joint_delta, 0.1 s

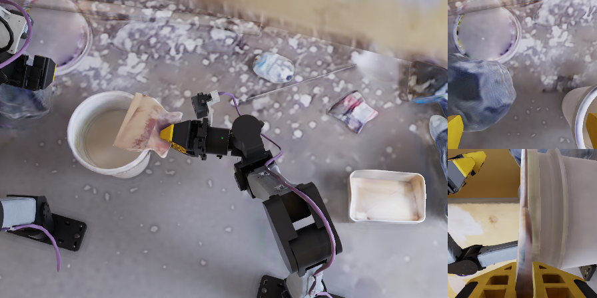R joints 38 105 46 59 -61 89, 239 65 193, -16 99 0, 1 0 -100, 6. L joints 13 77 98 -83 6 12, 274 356 310, 48 0 -88, -1 -100 -1, 93. Camera -69 -148 1303, 27 8 -96, 27 -96 0

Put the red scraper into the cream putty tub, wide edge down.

R492423517396502498494
